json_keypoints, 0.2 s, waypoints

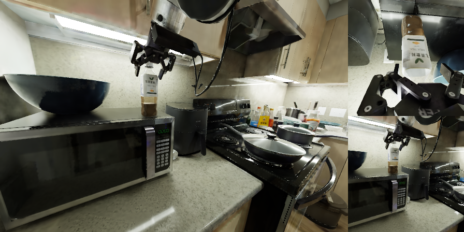R 698 296 434, 64 9 -77, -11 99 2, 87. Camera 265 422 383, 85 -48 -21, -48 -87 5
{"arm": {"points": [621.6, 285.9, 526.2, 704.0, 242.8, 433.3, 692.3, 349.6, 435.5]}}

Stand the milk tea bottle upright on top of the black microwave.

{"arm": {"points": [553.8, 279.4, 601.5, 636.9, 233.6, 510.4, 626.1, 341.1, 510.5]}}
